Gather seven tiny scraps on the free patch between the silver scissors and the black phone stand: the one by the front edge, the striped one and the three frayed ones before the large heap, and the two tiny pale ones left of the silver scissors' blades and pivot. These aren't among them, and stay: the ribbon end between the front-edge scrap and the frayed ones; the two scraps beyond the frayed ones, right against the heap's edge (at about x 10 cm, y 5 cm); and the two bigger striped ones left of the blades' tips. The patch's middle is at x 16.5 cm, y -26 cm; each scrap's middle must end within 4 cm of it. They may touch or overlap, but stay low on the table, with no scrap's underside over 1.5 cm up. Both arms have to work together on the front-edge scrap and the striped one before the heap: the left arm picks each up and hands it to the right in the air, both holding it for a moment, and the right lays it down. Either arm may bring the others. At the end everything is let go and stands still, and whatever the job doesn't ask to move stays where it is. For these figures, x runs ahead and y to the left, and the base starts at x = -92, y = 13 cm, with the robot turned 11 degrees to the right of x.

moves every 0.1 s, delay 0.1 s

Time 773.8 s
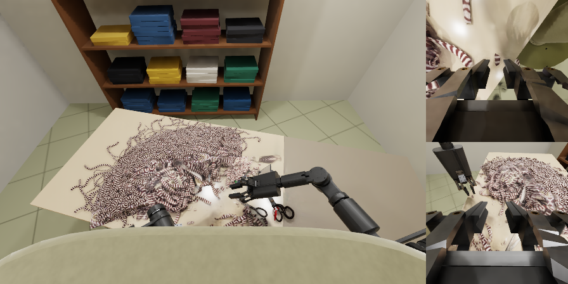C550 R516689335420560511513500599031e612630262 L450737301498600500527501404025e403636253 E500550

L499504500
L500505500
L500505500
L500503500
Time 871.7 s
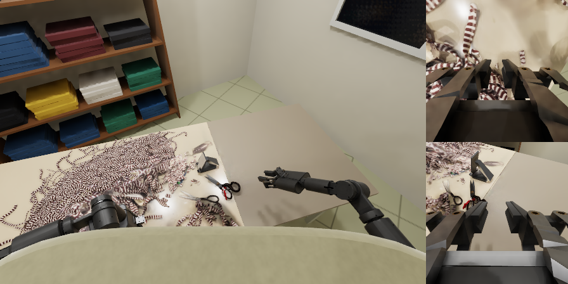C550 R557697358451570553574500567032e627635247 L417727304502600501540500408019e364629256 E500550

hold
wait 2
L500503501
L500505500
L500505500
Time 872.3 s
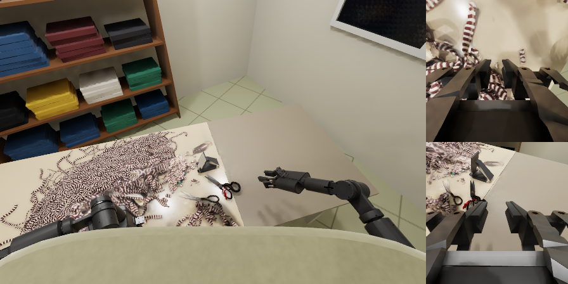C550 R557697358451570553574500567032e627635247 L417727304502600501540501408019e364629256 E500550

L500504500
L500504500e506505494
L501505501500501499500e507506493
L501504500
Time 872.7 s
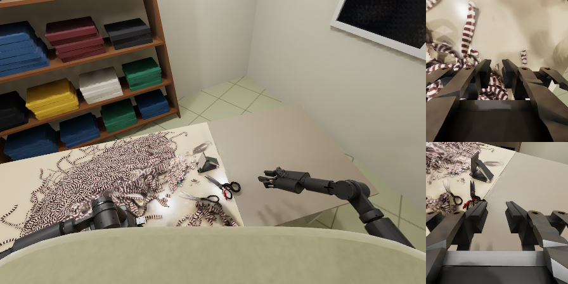C550 R557697358451570553574500567032e627635247 L417729305502600502539501408019e365630255 E500550

L500503499
L500504500
L500505500
L501505500
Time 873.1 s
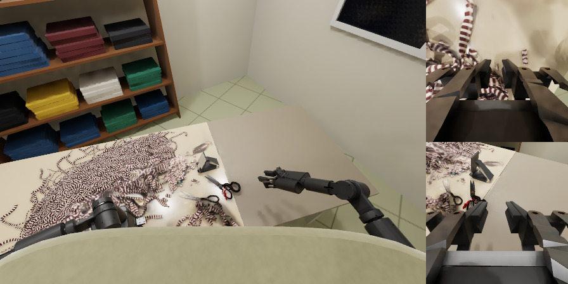C550 R557697358451570553574500567032e627635247 L417731304502600501539500408019e366631254 E500550

L501504500
L500504500
L500503501
hold
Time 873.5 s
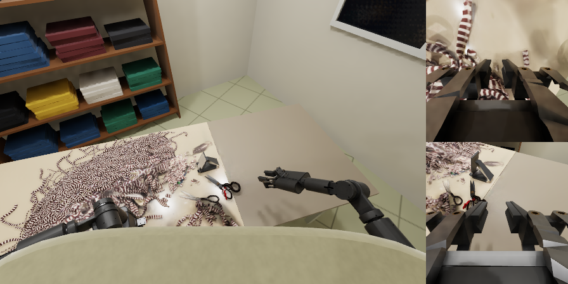C550 R557697358451570553574500567032e627635247 L417732304502600501539500408019e366631254 E500550

Le504503497
Le504503497
hold
hold
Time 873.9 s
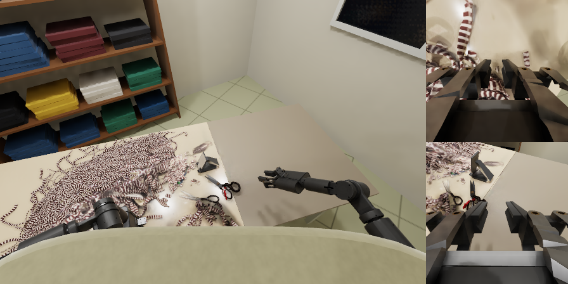C550 R557697358451570553574500567032e627635247 L417732305503600502539500408019e367631253 E500550

hold
L499501499
L498502498499502500500
L497503498
L498502498500502500500
L499503499
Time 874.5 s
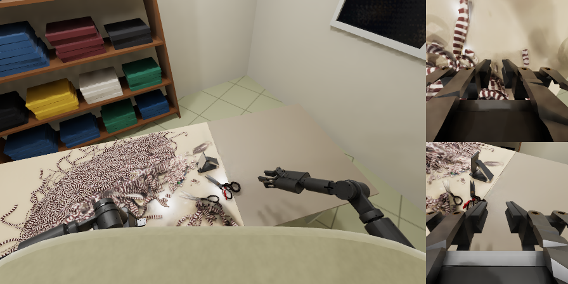C550 R557697358451570553574500567032e627635247 L417733304503600501537500407019e367631253 E500550

L499504499
L499504499
L500503500
L500504500
